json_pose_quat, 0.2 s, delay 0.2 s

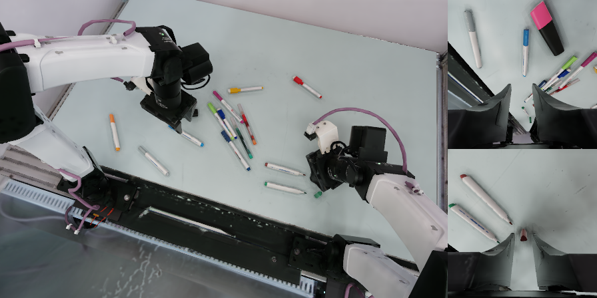R 210 -236 27, 36 39 -85, 74 -67 1, 34. L 213 142 96, 4 17 -99, 96 -26 -1, 38. Camera -80 -67 712, 38 12 -92, 30 -96 0
{"right": {"position": [0.210, -0.236, 0.027], "rotation": [0.110, -0.877, -0.392, -0.255], "gripper": 0.034}, "left": {"position": [0.213, 0.142, 0.096], "rotation": [0.055, -0.792, -0.604, -0.065], "gripper": 0.038}}

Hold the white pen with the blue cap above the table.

{"right": {"position": [0.208, -0.237, 0.059], "rotation": [0.112, -0.878, -0.392, -0.251], "gripper": 0.035}, "left": {"position": [0.215, 0.140, 0.071], "rotation": [0.054, -0.792, -0.605, -0.065], "gripper": 0.040}}
